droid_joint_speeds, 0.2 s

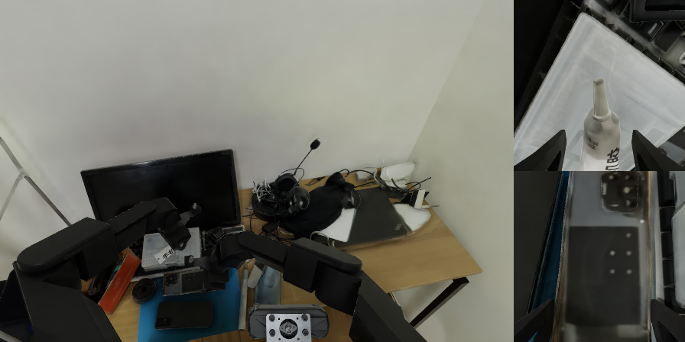R joints -51 -6 77 -51 -37 42 40, 393 200 31, -8 54 -84, 98 18 1, 75. L joints 67 -43 -92 69 73 -18 -66, 494 291 79, 1 -1 -100, -74 -67 0, 53. Camera -24 31 946, 69 0 -72, -1 -100 -1

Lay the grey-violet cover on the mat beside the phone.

[0.00, -0.04, 0.03, 0.11, 0.06, 0.02, -0.10, 0.42, 0.00, 0.00, 0.01, 0.00, -0.01, 0.00, 0.00, 0.48]
